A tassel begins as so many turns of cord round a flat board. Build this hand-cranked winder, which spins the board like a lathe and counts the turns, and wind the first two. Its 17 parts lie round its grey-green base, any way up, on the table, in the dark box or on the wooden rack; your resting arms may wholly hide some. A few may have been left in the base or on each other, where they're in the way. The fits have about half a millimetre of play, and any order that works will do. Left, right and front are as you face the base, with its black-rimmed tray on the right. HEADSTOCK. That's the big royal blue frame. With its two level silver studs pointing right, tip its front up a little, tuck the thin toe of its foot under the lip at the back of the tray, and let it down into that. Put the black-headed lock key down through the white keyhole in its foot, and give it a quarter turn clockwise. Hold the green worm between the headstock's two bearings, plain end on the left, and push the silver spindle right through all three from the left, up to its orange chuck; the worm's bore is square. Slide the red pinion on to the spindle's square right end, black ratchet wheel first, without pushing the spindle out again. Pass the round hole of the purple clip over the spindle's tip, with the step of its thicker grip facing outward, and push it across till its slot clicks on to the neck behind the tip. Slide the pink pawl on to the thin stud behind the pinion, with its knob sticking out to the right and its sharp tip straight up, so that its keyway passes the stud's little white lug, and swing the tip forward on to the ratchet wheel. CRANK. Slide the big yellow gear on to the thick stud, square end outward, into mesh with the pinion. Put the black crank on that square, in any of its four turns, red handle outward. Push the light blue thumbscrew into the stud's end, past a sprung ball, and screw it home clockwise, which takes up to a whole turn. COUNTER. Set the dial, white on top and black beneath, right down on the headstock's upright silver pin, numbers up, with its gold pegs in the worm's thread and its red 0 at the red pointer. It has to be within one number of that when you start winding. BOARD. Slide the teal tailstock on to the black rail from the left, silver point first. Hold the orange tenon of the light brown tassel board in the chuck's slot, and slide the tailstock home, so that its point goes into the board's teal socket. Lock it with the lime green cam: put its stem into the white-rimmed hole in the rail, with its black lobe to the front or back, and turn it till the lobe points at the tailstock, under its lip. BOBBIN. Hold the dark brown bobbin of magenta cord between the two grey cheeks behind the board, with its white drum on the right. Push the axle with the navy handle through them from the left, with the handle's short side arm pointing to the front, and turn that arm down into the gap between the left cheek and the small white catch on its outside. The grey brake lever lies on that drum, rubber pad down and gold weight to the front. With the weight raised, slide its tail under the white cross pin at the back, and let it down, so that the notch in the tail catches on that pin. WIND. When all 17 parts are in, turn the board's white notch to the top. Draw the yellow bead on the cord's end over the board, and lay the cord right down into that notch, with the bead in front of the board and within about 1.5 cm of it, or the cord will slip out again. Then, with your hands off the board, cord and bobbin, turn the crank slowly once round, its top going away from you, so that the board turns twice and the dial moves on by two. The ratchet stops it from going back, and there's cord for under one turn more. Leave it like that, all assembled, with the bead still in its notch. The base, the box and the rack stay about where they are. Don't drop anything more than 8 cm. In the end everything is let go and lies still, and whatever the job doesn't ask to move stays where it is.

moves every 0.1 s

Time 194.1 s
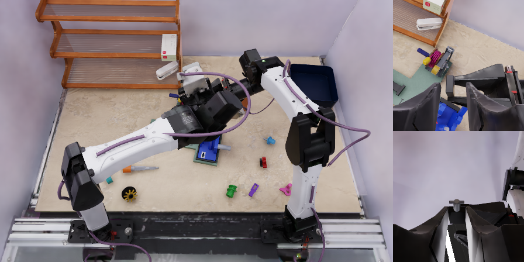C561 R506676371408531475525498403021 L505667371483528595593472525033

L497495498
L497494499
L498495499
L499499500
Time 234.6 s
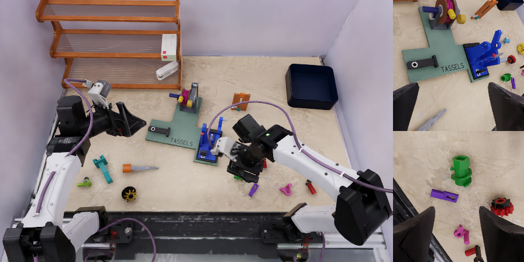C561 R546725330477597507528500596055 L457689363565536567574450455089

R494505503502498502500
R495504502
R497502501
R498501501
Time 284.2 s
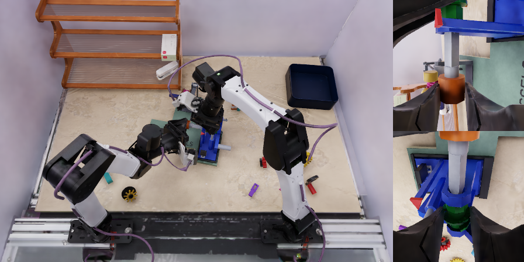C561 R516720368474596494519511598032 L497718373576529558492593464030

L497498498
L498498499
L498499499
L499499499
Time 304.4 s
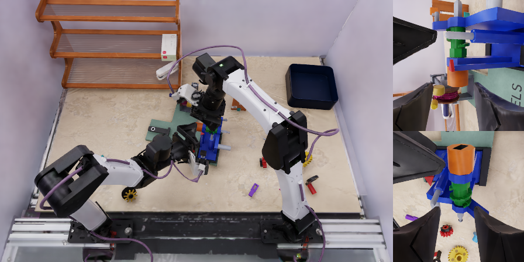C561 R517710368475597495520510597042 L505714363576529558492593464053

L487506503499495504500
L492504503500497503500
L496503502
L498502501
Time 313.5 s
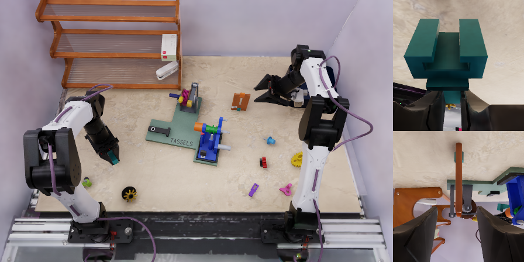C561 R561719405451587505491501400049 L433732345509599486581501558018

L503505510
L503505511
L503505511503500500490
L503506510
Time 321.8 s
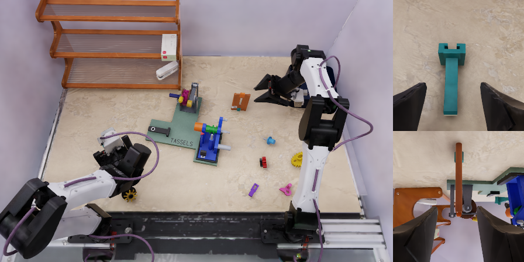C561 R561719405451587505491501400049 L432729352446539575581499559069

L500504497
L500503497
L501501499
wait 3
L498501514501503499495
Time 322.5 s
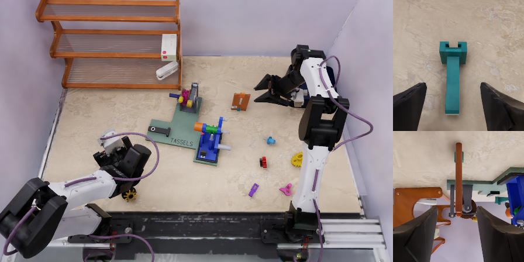C561 R561719405451587505491501400049 L431729352446539575581499558069

L497501525503505498495
L497501532505506497495
L495502531504505497500
L496501527504504497500
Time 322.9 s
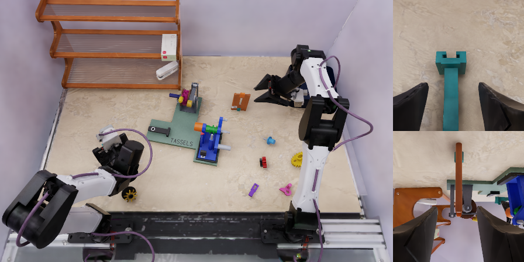C561 R561719405451587505491501400049 L428732357447540575582500557065

L495502522503503498500
L494503517502502499500
L496502514
L496501511502502499500
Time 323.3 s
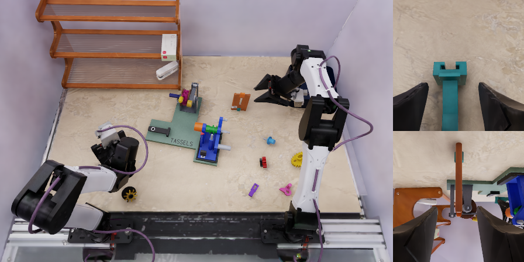C561 R561719405451587505491501400049 L426734361447540575582501557065

L496501510501501498500
L495502509
L494503508500500499500
L496502508
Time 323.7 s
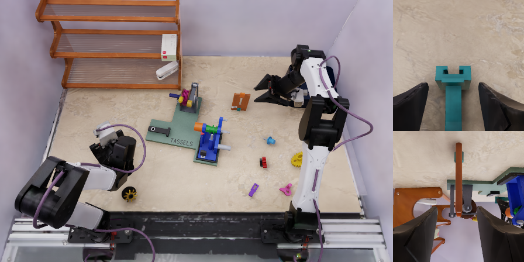C561 R561719405451587505491501400049 L424736361446541574581502558065

L498500508
L500498508
L500497507502501498500
L500498506
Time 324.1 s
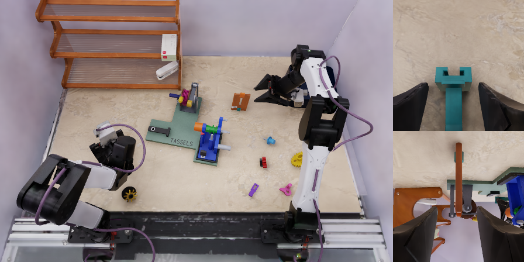C561 R561719405451587505491501400049 L424736362446541574582502558065

L500498506
L500498506
L501498505
L501498504
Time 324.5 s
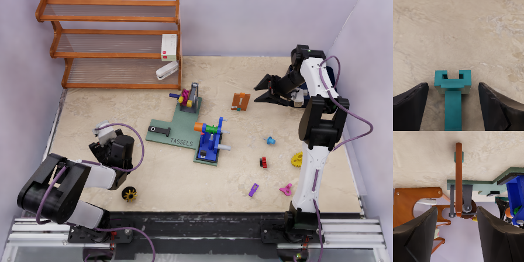C561 R561719405451587505491501400049 L423736363447541575582501557065

L501498503
L501498502
L501498501
L500498501
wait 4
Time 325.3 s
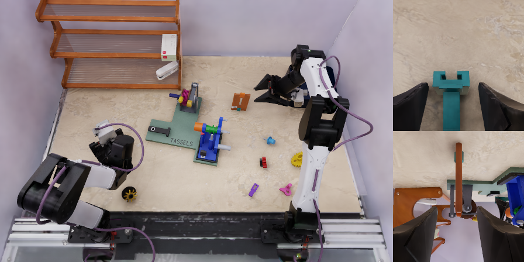C561 R561719405451587505491501400049 L424736363448541575582500557065

hold
hold
hold
hold
hold
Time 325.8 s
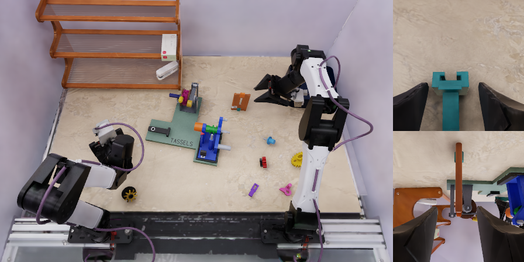C561 R561719405451587505491501400049 L424736363448541575582500557065

hold
hold
hold
L500499500501499500460
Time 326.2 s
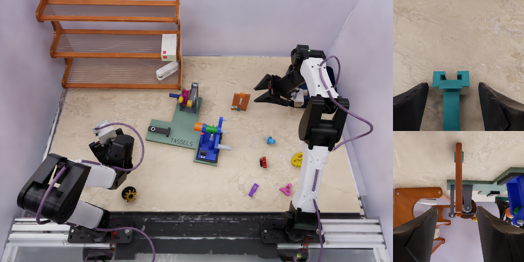C561 R561719405451587505491501400049 L424736363448541575582501557060

L500499501501499500460
L500499500501499500460
L500499500501499500461
L500499500501499500461
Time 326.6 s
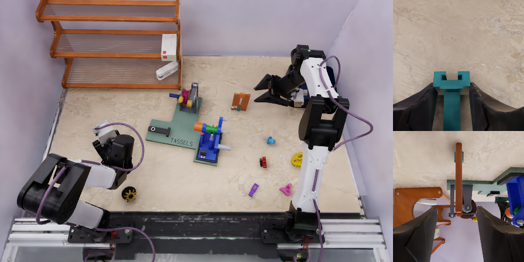C561 R561719405451587505491501400049 L424736363448541575582501557040

L500499500501499500461
hold
hold
hold
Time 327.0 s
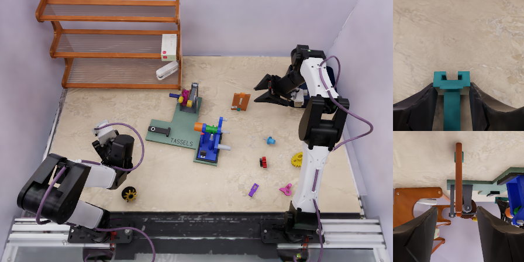C561 R561719405451587505491501400049 L423736363447540574581501558040

hold
hold
R493510504501500500485
R488517508502501500485
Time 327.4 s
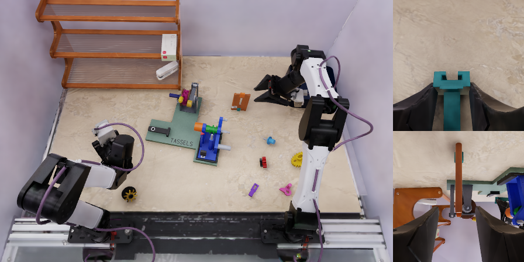C561 R561720405451587505491501400040 L423736363446540574581500558040

R486521510503501500488
R484521509
R485518508503500500500
R488517506
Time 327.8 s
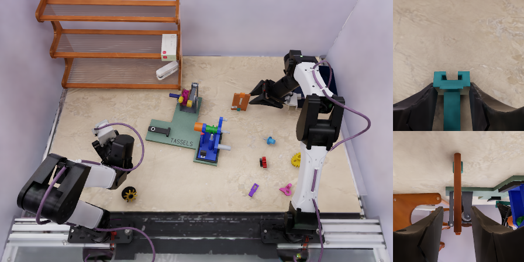C561 R557726405451587505491500400034 L423736363446540574581500558040

R490513506
R492512505
R492510504501500500500
R492509504
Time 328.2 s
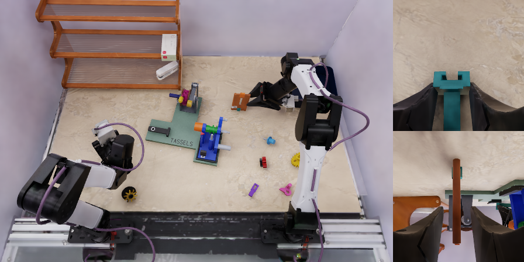C561 R555728405451587505491500400034 L423736363446540574581500558040

R491511502
R491513501499500500500
R493511501
R495507503
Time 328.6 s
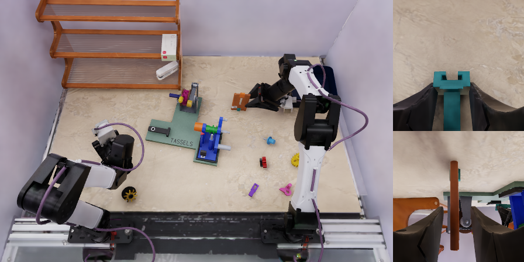C561 R554730404451587504491500400034 L423736363446540574581500558040

R496507503
R497507503
R496507503
R497507503
R497507503
R497507502
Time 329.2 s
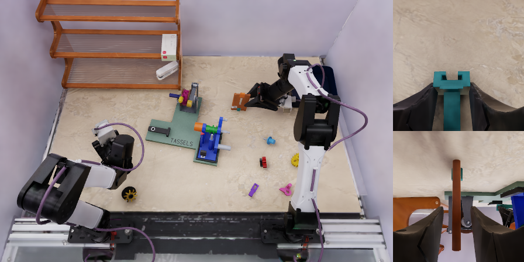C561 R553730405451587505491501400034 L423736363446540574581500558040

R499507501
R500507500
R501507499
R501507499
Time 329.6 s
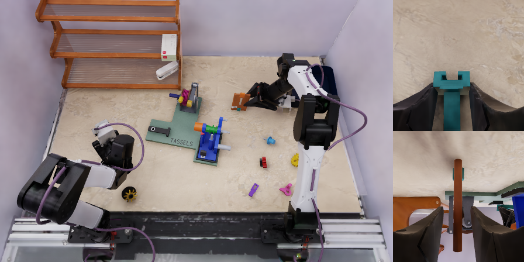C561 R553730405451587505491501400034 L423736363446540574581500558040

R501506499
R501504499
hold
hold
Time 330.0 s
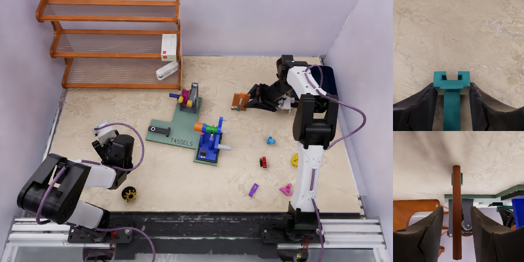C561 R553732405451587504491500400034 L423736363446540574581500558040

hold
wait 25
R500499500501500500466
R500499500501500500466
R500499500500500500478
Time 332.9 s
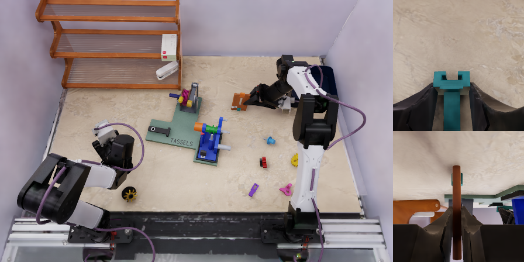C561 R553732405451587504491500400009 L423736363446540574581500558040

R500499500500500500492
R500499500500500500492
R500499500500500500492
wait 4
R500493498499500500492 L498496495495500501490
R500487496 L496491489491500503490
R500481499 L498481486487498498490
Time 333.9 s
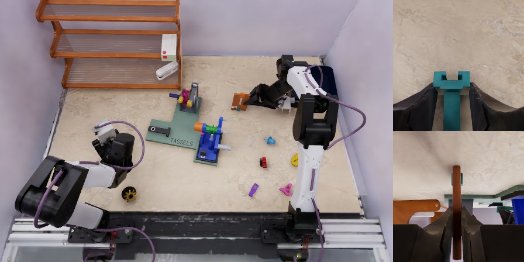C561 R553731405451587504491499400009 L423734363446542573581502558040

R500475501501500500492 L500473484485495492490
R499475502 L511483490479489477490
R499482500 L519500493473484465490
R499488498 L522515493467481459490
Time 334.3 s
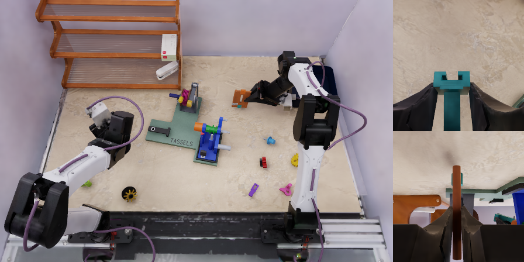C561 R553727406451587505491501400009 L429721370452557567576490564040

R500491498 L522523489463480457490
R500479499 L523521486463480457490
R500466499 L526513488464480456490
R499468499 L528507493466479456490
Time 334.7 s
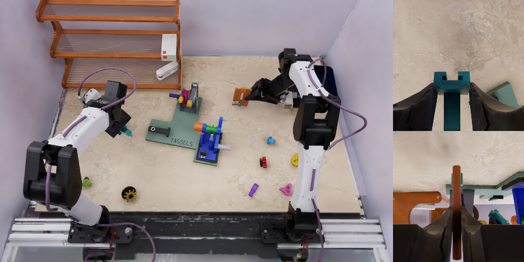C561 R553723406451587506491501400009 L434723376472587539558483580040

R499478497 L529502495467479456490
R499491494 L529504503470480456490
R499497495 L528506508473481456490
R494495496505491500492 L522527506473481461490
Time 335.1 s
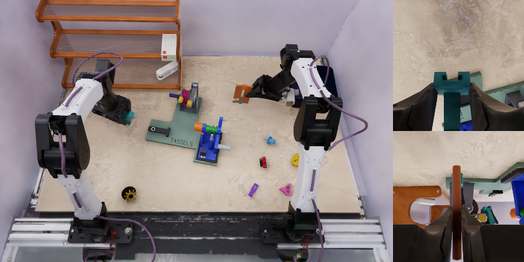C561 R553720406451587505491501400009 L439726385502598517536483592040

R489492496513482499492 L518545501472481466490
R484488496518477499492 L525541489476487475490
R479486495521474499492 L534527481482492483490
R477484494520476499492 L530504481490495489490
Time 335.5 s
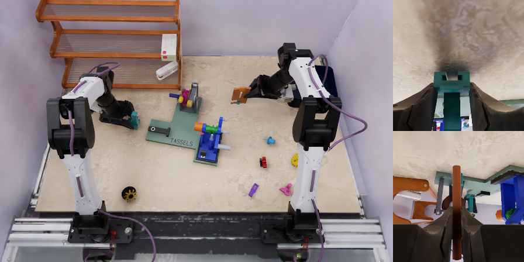C561 R550717404451587506508512401009 L443740387520598501523494597040

R477486494518478500492 L523492484494497492490
R484494495512485500492 L515493484494497493490
R490500498508490500492 L507493484494497495490
R494504499504495501492 L505494484494497495490
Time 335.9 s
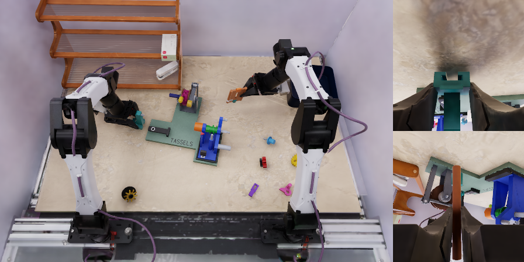C561 R546713402451587509521522405009 L447740387523597501522494597040

R496504500503496501492 L505494484495498496490
R491501499510489500492 L504493485495498496490
R487498498517480499492 L502492489496499497490
R482495496520476499492 L501491494
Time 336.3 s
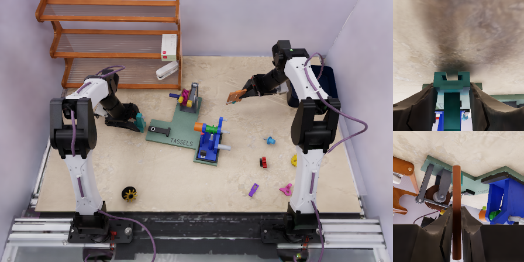C561 R545714401451586510530527409009 L448740384526597496521498598040

R480490496522474499492 L501493497
R480489494520477500492 L500496499
R481490493517479500492
R486494496512486500491 L499501502
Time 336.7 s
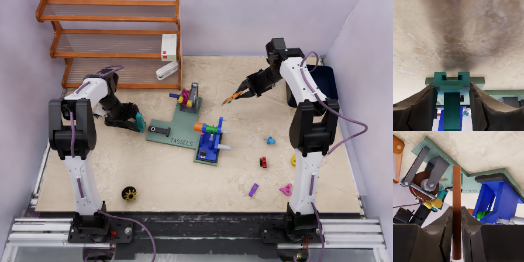C561 R540711399450585513548540422009 L448738383527596496521499598040

R490496499508491501491 L499501502
R494499501505495501491 L499501502
R496501502504497501491 L499501502
R492498500510489501491 L500501502
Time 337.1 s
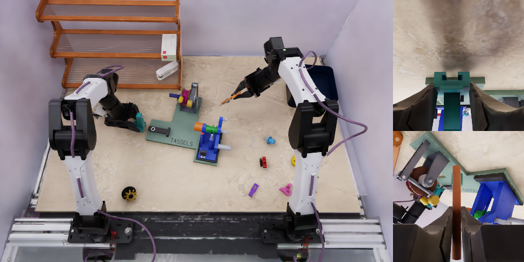C561 R539710398449585514552543427009 L448738383527596495521499598040

R488496499517481500491 L499501502
R484492497521476499491 L499501502
R481489496522475499491 L499501502
R481488495520478500491 L500501502
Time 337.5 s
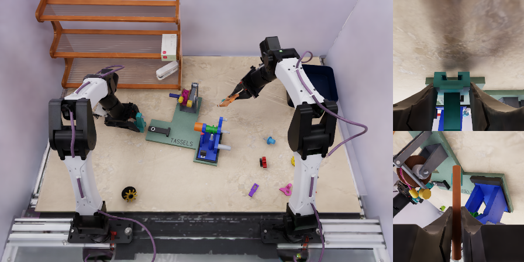C561 R535709397448584517566552445009 L448738383527596495521499598040

R482489494517480500491 L500501502
R487494496512486501491 L499501502
R491496499508491501491 L499501502
R495499501505495502491 L499501502
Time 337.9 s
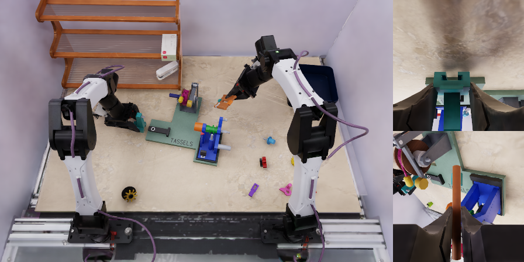C561 R532707395447583519572556460009 L448738383527596496521499598040

R496499502503497502491 L500501502
R496499502503498502491 L500501502
R496498502502499502491
R496498502502499502491
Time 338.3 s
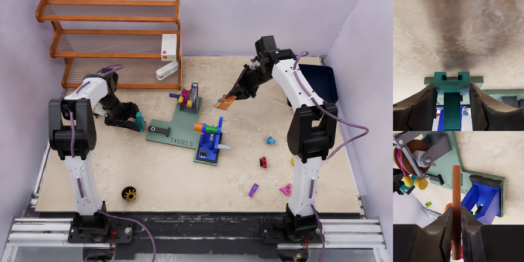C561 R532707395446582519573557461009 L448738383527596496521498598040

R497498501
R497498501
R498499500
hold
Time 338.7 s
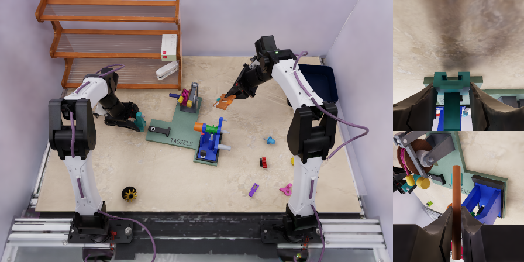C561 R531707395445581520572558462009 L448738383527596496521498598040

hold
hold
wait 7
R497498499507492499491
R493495498515484498491
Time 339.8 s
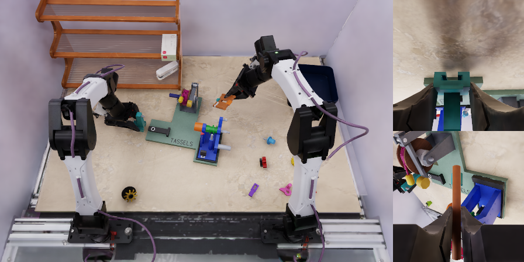C561 R531707395445581520573559465009 L448738383527596496521498598040

R489493497519479497491
R487492495521477497491
R486492494519479497491
R488495493516482498491
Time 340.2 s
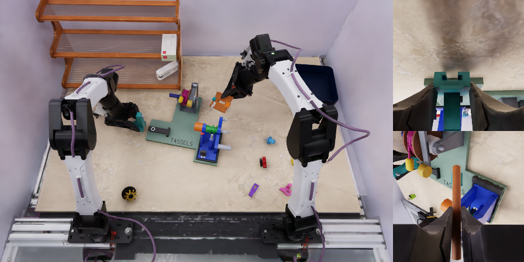C561 R527704393442579523579560491009 L448738383526596496521498598040

R492498496511488499491
R496501499507492499491
R499502502504496500491
R500504502
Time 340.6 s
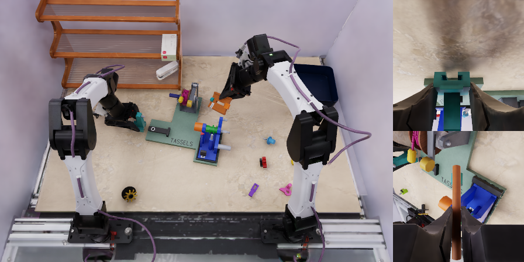C561 R526703392441578523580560502009 L448738383526596496521498598040

R496501502509491499491
R492498501516484497491
R489494499521479497491
R486490497522478497491
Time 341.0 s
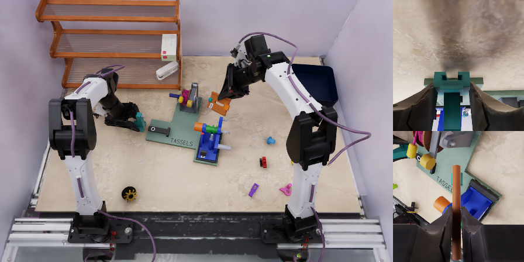C561 R524702391440576524580557519009 L448738383526596496521498598040

R486489496520480498491
R487491495517483498491
R491496497512488499491
R495500499507493499491
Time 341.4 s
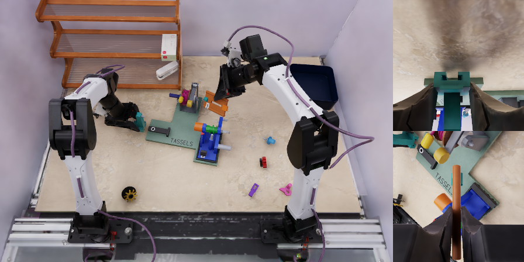C561 R520699389437573526576551539009 L448738383526596496521498598040

R498501502504497500491
R500502503
R496499503509492499491
R493495503517485497491
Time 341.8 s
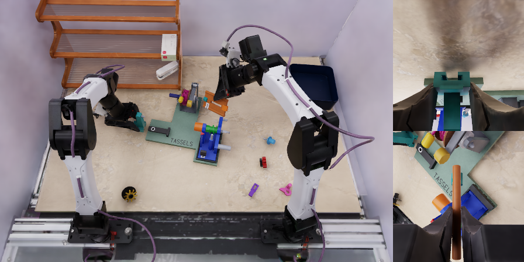C561 R520700390437573526575549545009 L448738383526596496521498598040

R489490501522480497491
R486487498524479497491
R485487496521481498491
R486489495518484498491
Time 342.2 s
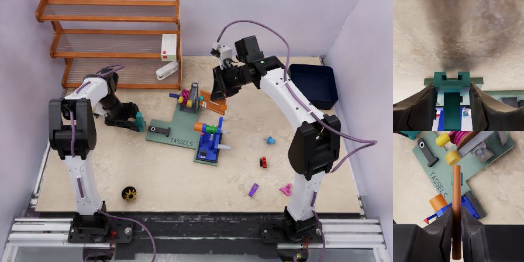C561 R516696388433569528565536566009 L448738383526596496521498598040

R490493498512489499491
R495498500507493499491
R498501502504497500491
R499502503
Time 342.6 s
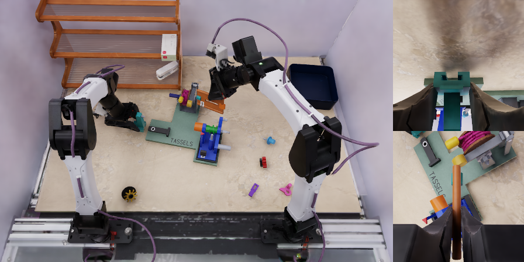C561 R514695387432568528561530574009 L448738383526596496521498598040

R495497503509493499491
R491491503518486498491
R487487501522482497491
R485485498524481497491
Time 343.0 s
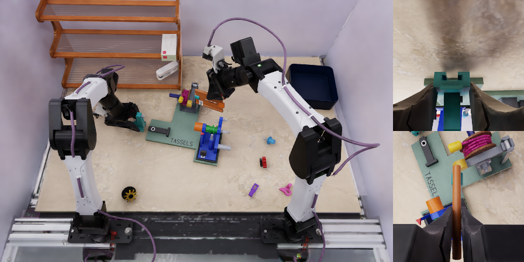C561 R512694387430566529552519583009 L448738383526596496521498598040

R485485496521483498491
R486488494518485498491
R490492497512490499491
R494497500507494500491
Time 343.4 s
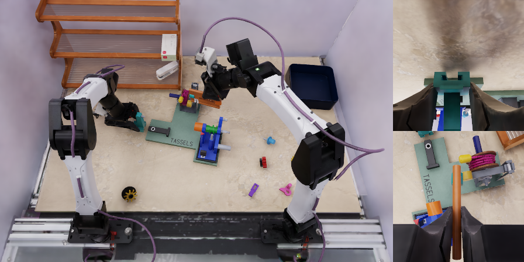C561 R509690385427562529540504592009 L448738383526596496521498598040

R497500502504497500491
R499502502
R499501502
hold
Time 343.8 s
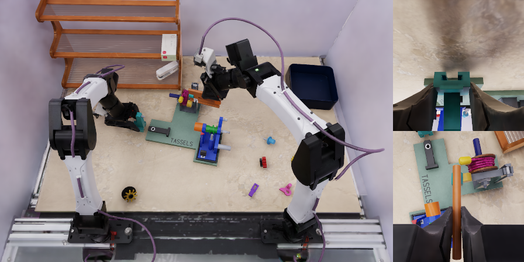C561 R508690385427561529538501592009 L448738383526596496521498598040

hold
hold
hold
hold
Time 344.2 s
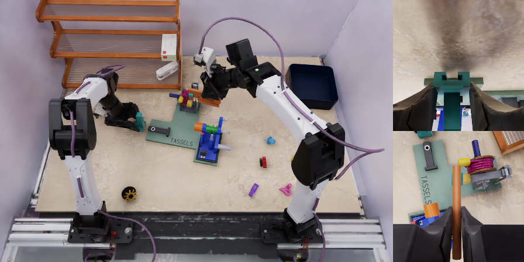C561 R508689386427561530538501592009 L448738383526596496521498598040

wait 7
R496496499508494499491
R491490499517488498491
R487486497522484497491
R485478496526482497491
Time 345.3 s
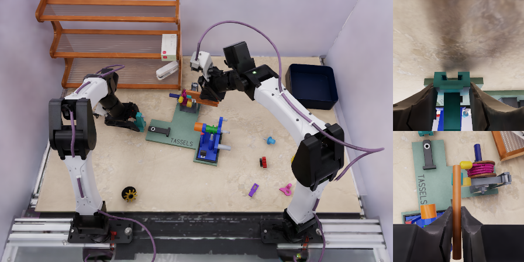C561 R506690385425560529529491595009 L448738383526596496521498598040

R486475494524483499491
R488476493521485499491
R492483495515490500491
R495489498510494500491
